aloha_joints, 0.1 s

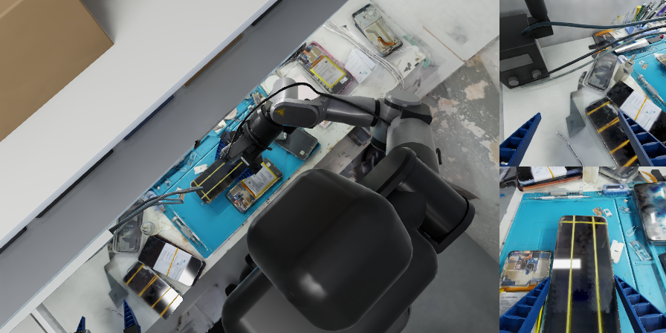R joints -20 -45 30 -105 99 -63 29, 304 -46 28, 1 72 -69, 100 -1 1, 82. L joints 31 25 54 -123 -86 -78 -38, 235 414 155, 74 -31 -60, -38 -93 2, 101. Camera 152 15 1051, 11 -10 -99, -69 -72 0
[0.546, 0.439, 0.945, -2.144, -1.504, -1.368, -0.665, 1.00, -0.357, -0.777, 0.516, -1.832, 1.735, -1.094, 0.513, 0.81]

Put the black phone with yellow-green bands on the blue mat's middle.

[0.546, 0.439, 0.945, -2.144, -1.504, -1.368, -0.665, 1.00, -0.355, -0.770, 0.520, -1.819, 1.736, -1.088, 0.502, 0.67]
